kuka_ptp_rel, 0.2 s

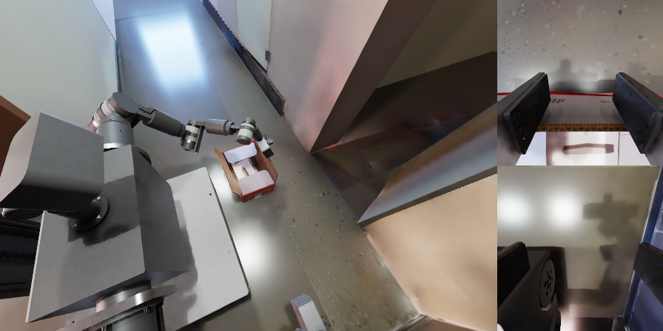R joints 146 -72 60 104 57 -137 -127, 341 -400 359, 0 0 -100, -1 -100 0, 86. L joints -122 -87 132 -79 -9 83 -41, 568 295 217, 38 0 -92, 1 -100 1, 50. Camera 245 -207 1072, 19 46 -87, 92 -39 -1

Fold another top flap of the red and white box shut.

L: PTP_REL {A1 1.30, A2 0.74, A3 0.27, A4 -3.87, A5 0.34, A6 2.31, A7 -0.77}
